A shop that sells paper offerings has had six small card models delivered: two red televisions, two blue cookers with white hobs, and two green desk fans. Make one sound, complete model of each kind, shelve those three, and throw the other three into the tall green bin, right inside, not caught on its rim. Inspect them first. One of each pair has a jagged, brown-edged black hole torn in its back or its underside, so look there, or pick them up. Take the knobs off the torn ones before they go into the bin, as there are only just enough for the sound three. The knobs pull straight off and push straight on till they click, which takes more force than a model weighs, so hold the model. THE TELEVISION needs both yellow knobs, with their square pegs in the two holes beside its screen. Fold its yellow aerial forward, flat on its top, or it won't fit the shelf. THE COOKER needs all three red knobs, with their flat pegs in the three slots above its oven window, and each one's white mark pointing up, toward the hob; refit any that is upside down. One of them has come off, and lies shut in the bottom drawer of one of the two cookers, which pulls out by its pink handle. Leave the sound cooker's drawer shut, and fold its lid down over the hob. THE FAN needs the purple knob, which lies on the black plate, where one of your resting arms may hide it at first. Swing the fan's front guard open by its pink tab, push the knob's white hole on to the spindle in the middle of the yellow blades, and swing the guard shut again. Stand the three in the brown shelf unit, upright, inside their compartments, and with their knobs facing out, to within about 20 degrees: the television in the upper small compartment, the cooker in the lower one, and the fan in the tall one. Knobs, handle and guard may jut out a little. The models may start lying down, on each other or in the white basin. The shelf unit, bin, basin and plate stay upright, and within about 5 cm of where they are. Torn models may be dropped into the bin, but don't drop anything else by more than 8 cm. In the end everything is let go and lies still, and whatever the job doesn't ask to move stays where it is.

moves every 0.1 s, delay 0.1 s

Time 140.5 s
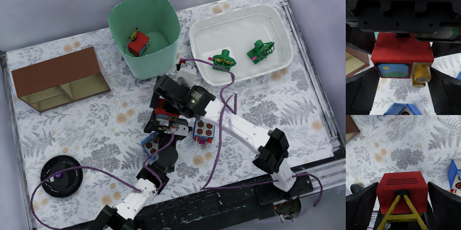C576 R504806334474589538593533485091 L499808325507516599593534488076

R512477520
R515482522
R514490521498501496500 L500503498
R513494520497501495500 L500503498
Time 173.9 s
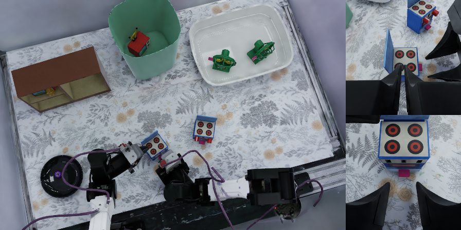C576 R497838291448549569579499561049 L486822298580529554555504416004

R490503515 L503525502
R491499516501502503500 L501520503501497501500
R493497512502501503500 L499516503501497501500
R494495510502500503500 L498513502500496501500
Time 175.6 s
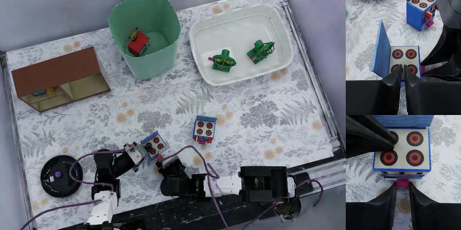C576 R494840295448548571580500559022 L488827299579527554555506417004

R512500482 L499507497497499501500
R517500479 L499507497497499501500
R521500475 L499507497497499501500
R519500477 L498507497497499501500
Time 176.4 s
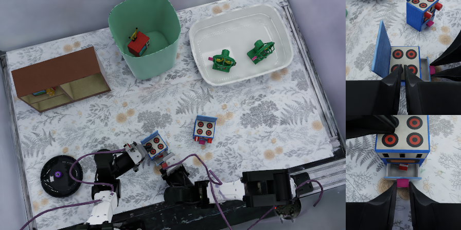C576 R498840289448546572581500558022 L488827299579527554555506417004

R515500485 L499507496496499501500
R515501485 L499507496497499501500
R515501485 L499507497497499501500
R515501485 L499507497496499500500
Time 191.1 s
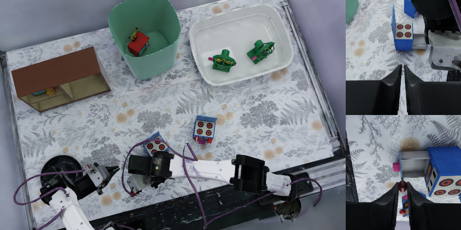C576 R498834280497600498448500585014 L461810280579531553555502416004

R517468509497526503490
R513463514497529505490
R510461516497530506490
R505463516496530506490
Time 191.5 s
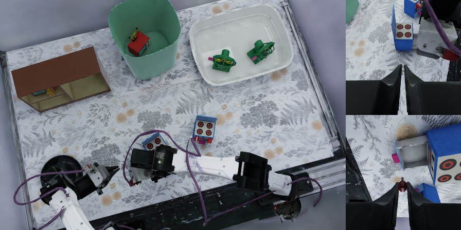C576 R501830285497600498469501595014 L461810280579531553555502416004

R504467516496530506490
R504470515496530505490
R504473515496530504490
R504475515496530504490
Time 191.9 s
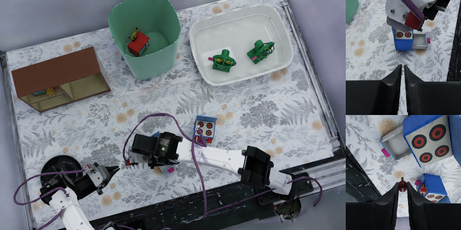C576 R502824291494600498492502600014 L461810280579531553555502416004

R503478516496530504490
R504484516496530503490
R504486517496530502490
R504489517496529502490
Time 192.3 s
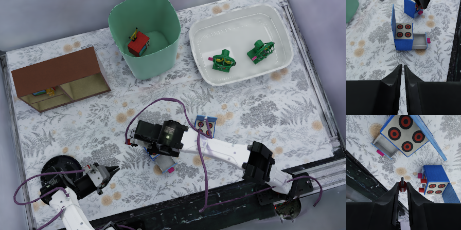C576 R502818297489599499519503598014 L461810280579531553555502416004

R503491517496529501490
R504495517496529500490
R504496517496530500490
R505498517497530500490
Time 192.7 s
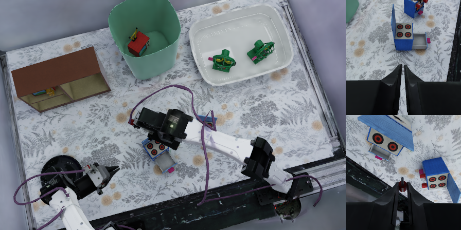C576 R503814303487599500544505590014 L461810280579531553555502416004

R506497518498530500490
R506498519498530500490
R506499520498530500490
R507502521499531499490
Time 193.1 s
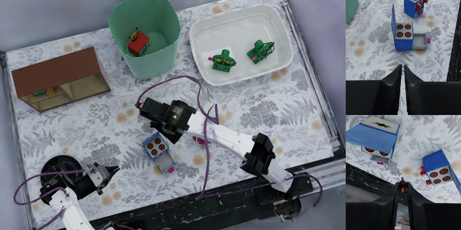C576 R506813309487599501568508573014 L461810280579531553555502416004

R508503522499531499490
R507506521499531499490
R507508521500530498490
R506514520499530498490
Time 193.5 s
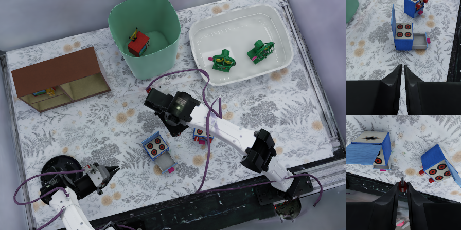C576 R508814314488599503583509555014 L461810280579531553555502416004

R505520520499530497490
R502533518498530496490
R499545517498530496490
R498540513498523496490
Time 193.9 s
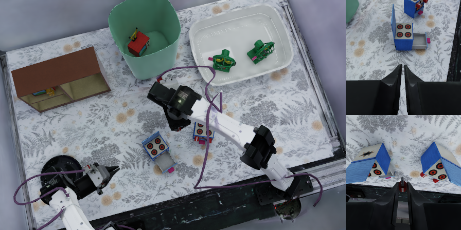C576 R510818318491600504595507531014 L461810280579531553555502416004

R495543511499520497490
R492542510500517499490
R493541509500515500490
R493543507500513499490
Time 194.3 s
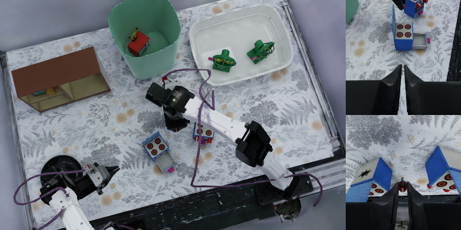C576 R509831319496600502599504513014 L461810280579531553555502416004

R493539506500511499490
R494534505501509500490
R497525504501507500490
R499522503501505500490
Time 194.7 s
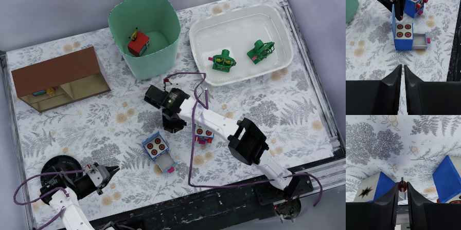C576 R508840320497600501600503505014 L461810280579531553555502416004

R500519503501503500490
R501521502
R503519501
R503518501
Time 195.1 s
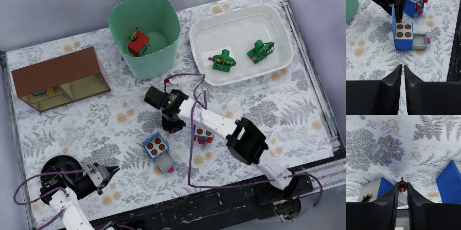C576 R507842320496600502600504503014 L461810280579531553555502416004

R503518501
R503517501
R504517500
R504516500
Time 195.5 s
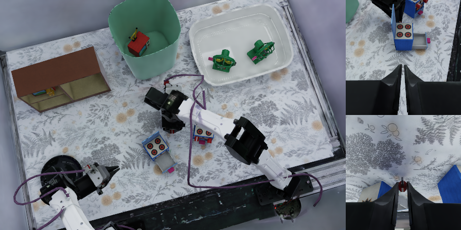C576 R507845321495600502600505503014 L461810280579531553555502416004

R504514500
R504512500
R504511500
R505511500
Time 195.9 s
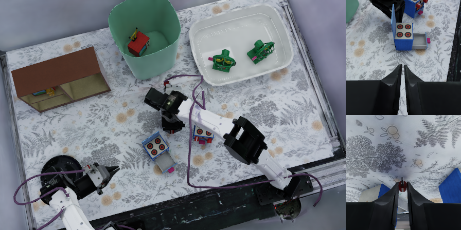C576 R507846321495600502600505503014 L461810280579531553555502416004

R505510500500502498525
R505510500500502498525
R505509500500502498524
R503506501
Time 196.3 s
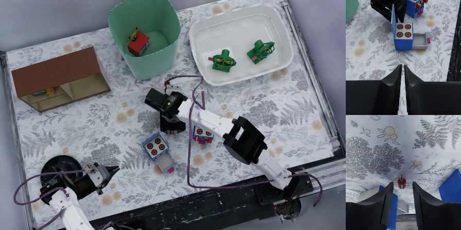C576 R507848320496600502600504502037 L461810280579531553555502416004

R501502501
hold
hold
hold
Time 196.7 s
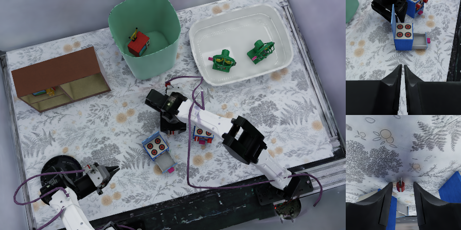C576 R508849320497600503600503501038 L461810280579531553555502416004

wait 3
R501496500 L511505509500501500500
R501493500 L522510517
R501490499 L531514526501502501500
R500490500 L518506526504499502500
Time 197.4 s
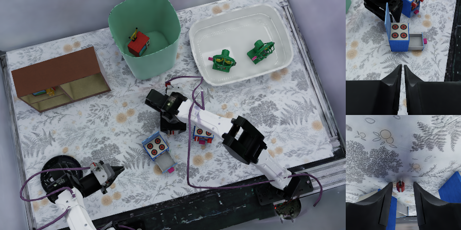C576 R508849321497600503600503501038 L467814280582532548551499414004

R500483500 L513502535505496501500
R500476500 L514503539505494501500
R499470500 L524508539505495501500
R499464501502499503469 L528504541507494502500
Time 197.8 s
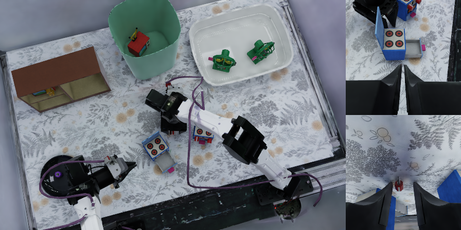C576 R508848320498600502600502501038 L477818284584532545548496413004

R501461501504498504469 L526499547509491502500
R502465500504498503477 L514492543510490502500
R504460499506497504500 L503489536510490501500
R506458497507496505500 L493485528510490501500
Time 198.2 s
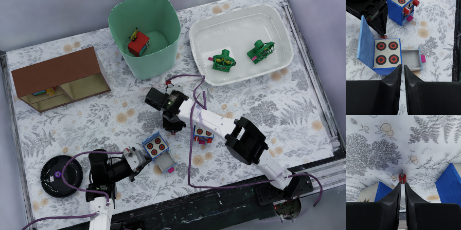C576 R508844321497600503600503501006 L488823289584533543547495412004

R508455491510493506500 L492487521509492501500
R508452486514491508500 L493490516508494501500
R505457480518489509500 L494491514507495502500
R498463475522486511500 L495492512507496502500
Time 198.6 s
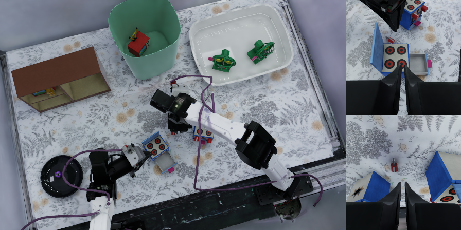C576 R513836318497600509600503503006 L487821293582532548552497414004

R493474473523486511500 L496493509506498502500
R490482475524487511500 L497494506505499501500
R489487480523489511500 L499496503503500500500
R488488483522490511500 L499497502
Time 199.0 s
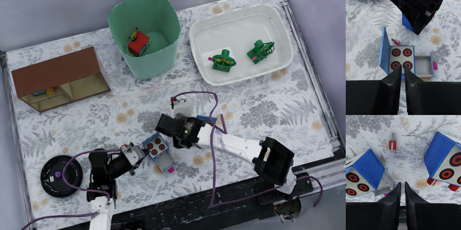C576 R515832307490596525598505517006 L486820296580530552554502416004

R487487485521491512500
R486486485520492513500
R487487482520492513500
R487488480521492513500
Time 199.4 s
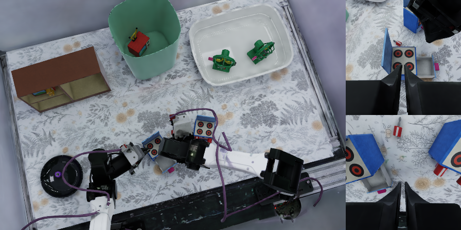C576 R515834299484591539596505529006 L486820296580530553554503416004

R487489478521493513500
R487490478521493514500
R486490479521494515500
R487490481520494515500
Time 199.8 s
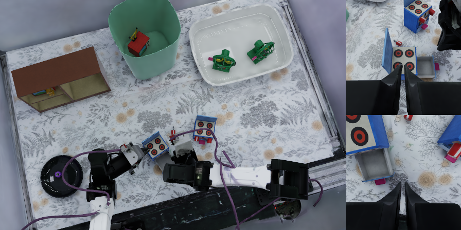C576 R514837289474581552591502541006 L486820296580530553554503416004

R485490482519494515500
R485490483518495515500
R484491484518495515500
R484493484518495515500
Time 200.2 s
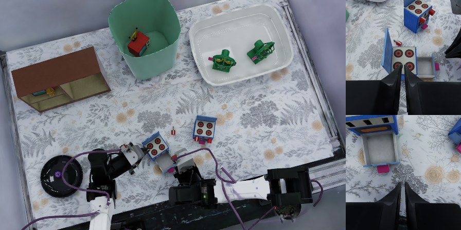C576 R513839281465571561587500550006 L486820296580530553554503416004

R485497485517496514500
R486501487516496512500
R488500492512498509500
R490499494511498508500
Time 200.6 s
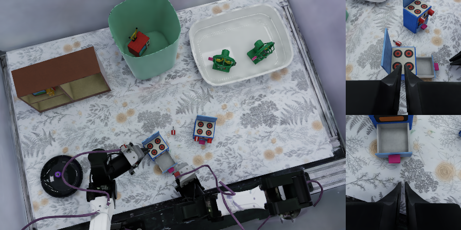C576 R512840276456560567584500555006 L486819296580529552554503416004

R490496494510498508500
R492497494510498507500
R492497498508498505500
R491494504506499503500
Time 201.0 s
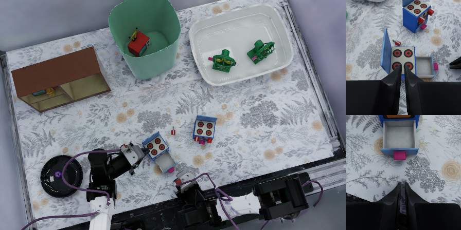C576 R510842273452553570582500557006 L486820296580530552554502416004

R490492508505499503500
R490492508504499502500
R490493510504500502500
R493495510503501501500
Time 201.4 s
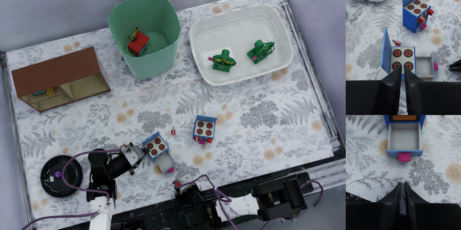C576 R508841274450551570582501558006 L486820296580530552554502416004

R495496507503500501500
R495495505
R496495504
R496495504
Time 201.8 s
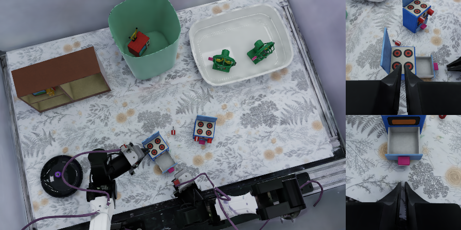C576 R508841275450550570582501558006 L486820296580530552554502416004

R497496504
R498496504
R499497503
R499497502
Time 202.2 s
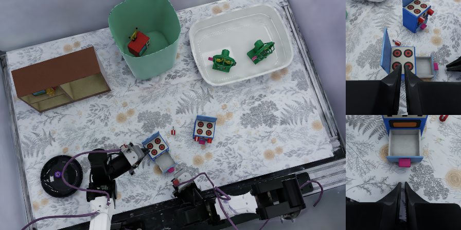C576 R507841275449549571581500558006 L486820296580530552554502416004

hold
hold
hold
hold
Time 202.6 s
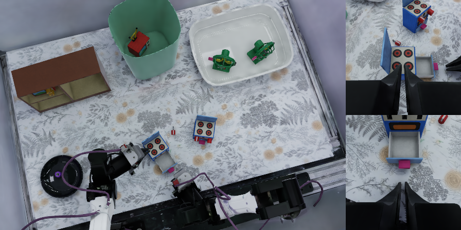C576 R507840276449548571581500558006 L486820296580530552554502416004

L501497503501500501500
L502496505
L502498505
L503502505
L505512504
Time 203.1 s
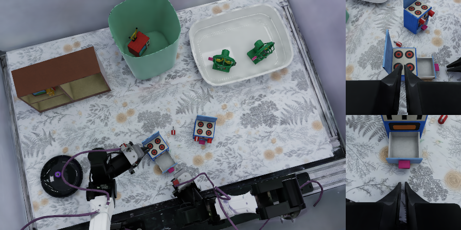C576 R507840276449548571581500558006 L486819297580529552554503416004

L506518505
L506521506
L506523504
R497498507500501500500 L505519503503499501500
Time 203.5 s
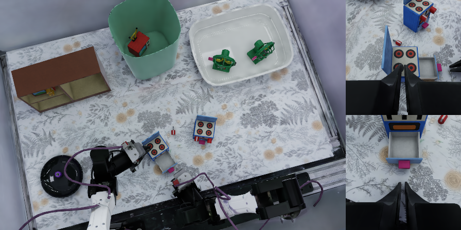C576 R507840276449548571581500558006 L487824298581530551553501415004

R493497515501502501500 L504515503504499501500
R489497521 L503510503504499501500
R484497521 L503508502503499501500
R481498517 L503506500
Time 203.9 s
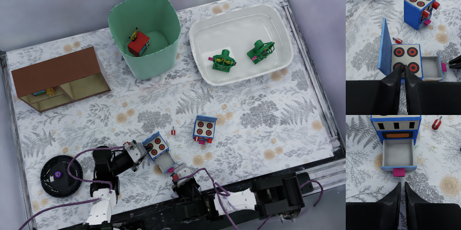C576 R507839281452547574584499555006 L488827299581529551553503415004

R478499514499496500500 L503507498
R475499513498495501500 L502507497
R473497513498495502500 L502507497
R472496513498495503500 L502507496
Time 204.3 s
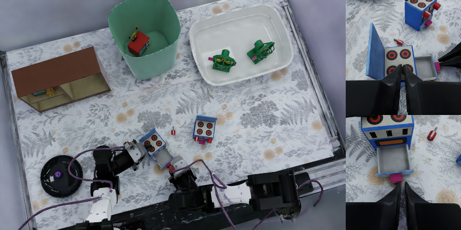C576 R505840289454547575585497553006 L488827300581528551553504415004

R471496512498495503500 L502507496
R473495509498495503500 L502507496
R475495506498495503500 L501507496
R478495503498495503500 L500507496497499501500
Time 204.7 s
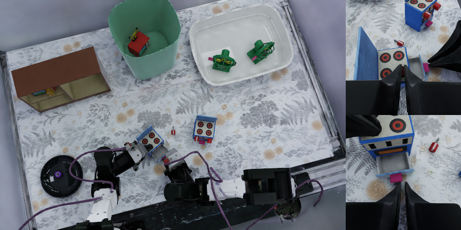C576 R501840294454547575584497553006 L488827300581527552553506415004

R479495502498495503500 L500507496496499501500
R481495500498496503500 L500506496496499501500
R482495498498496504500 L500506496496499500500
R484496496498496504500 L500506495496500500500
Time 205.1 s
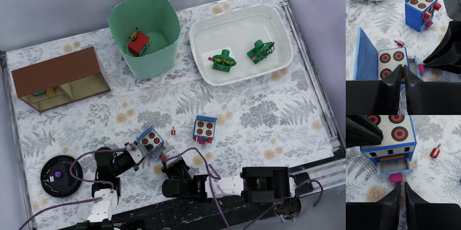C576 R499840296454548575584496554006 L488827300580527553553507415004

R485496496498496504500 L500506495496500500500
R490496489498497504500 L500506495496500500500
R494497484498497503500 L499506496496500500500
R498497481498497503500 L499506496496500500500
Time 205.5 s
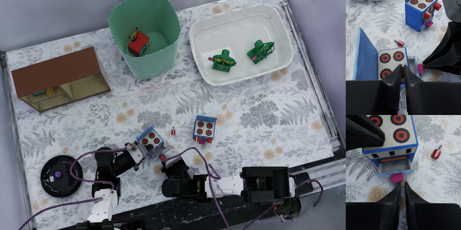C576 R499840296453548574584497555006 L489827300580527553553507416004

R498497483498498503500 L499506496497500500500
R501497482498498502500 L500505497
R504497484 L500505497
R507497485 L500506497497500500500
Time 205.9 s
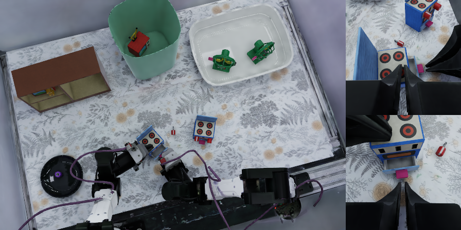C576 R498840293451548573583498556006 L489827300580528553553507416004

R509497485 L499506496497500500500
R511497486 L499506496497500500500
R511495486 L499506496497500500500
R510494489 L500506496497500500500
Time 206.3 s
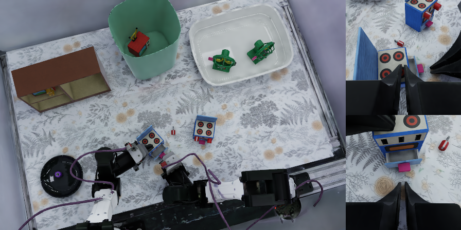C576 R499841290451549572582498557006 L489827300580528553553507416004

R507492491 L500506496497500500500
R506493494 L499506497497500500500
R506494495 L499506497497500500500
R506494495 L499506497497500500500
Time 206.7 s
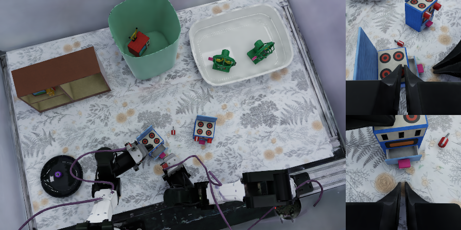C576 R499841289451548572582499557006 L489827300580528553553507416004

R505494495 L499506497497500500500
R505494495 L499506497497500500500
R502496497 L500506497497500500500
R502499499 L500506497497500500500
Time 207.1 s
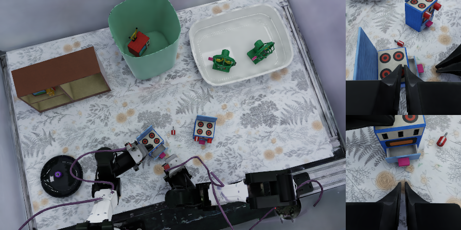C576 R500839288450548572582500557006 L489827300580528553553507416004

R502502500 L500506497497500500500
R501502500 L499506497497499500500
L499506497497500500500
L499506497497500500500
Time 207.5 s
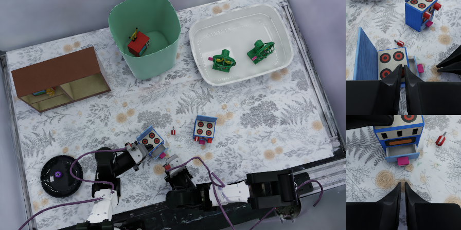C576 R501839288451548573583500556006 L489827300580528553553507416004

L500506496497500500500
L500499497
L499492498498500500500
L499485499499500500500
L499479502
